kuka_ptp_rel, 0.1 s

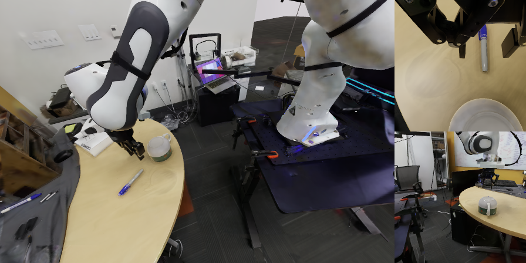R joints 4 45 -3 -93 6 138 -60, 690 31 130, 1 4 -100, 84 -54 -2, 54. Camera 422 375 558, 1 -71 -70, -99 9 -10

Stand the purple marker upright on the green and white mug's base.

PTP_REL {A1 1.00, A2 3.62, A3 -0.36, A4 6.22, A5 -0.41, A6 -3.14, A7 1.77}
GRIP(54.3)
